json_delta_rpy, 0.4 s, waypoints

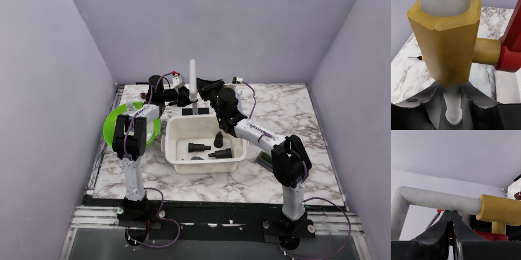R 478 100 331, 89 45 11, 16 -7 -98, 0. L 500 117 201, 28 -96 -5, -96 -29 0, 25. Camera -162 30 974, 53 8 -85, 10 -99 -3

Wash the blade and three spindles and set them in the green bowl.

{"right": {"position": {"x": -9.5, "y": -4.0, "z": 8.1}, "rotation": {"roll": 0.9, "pitch": -1.2, "yaw": 2.0}}, "left": {"position": {"x": -2.1, "y": 0.3, "z": -0.3}, "rotation": {"roll": -0.1, "pitch": 0.0, "yaw": -1.0}, "grip": 0.60}}
